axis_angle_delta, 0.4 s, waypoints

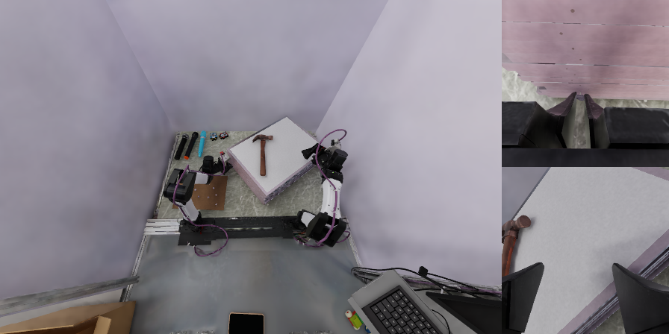R 341 -351 252, 93 15 -33, -4 -85 -52, 87. L 379 119 60, 57 -75 -33, -80 -60 0, 10. Camera -170 18 977, 51 -3 -86, -2 -100 3

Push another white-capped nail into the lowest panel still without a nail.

right position: 0.0 0.0 0.0; rotation: -0.43 -0.75 0.50 0.1
left position: 0.6 -0.8 0.0; rotation: 0.16 -0.91 0.39 1.3; gripper: 0.3
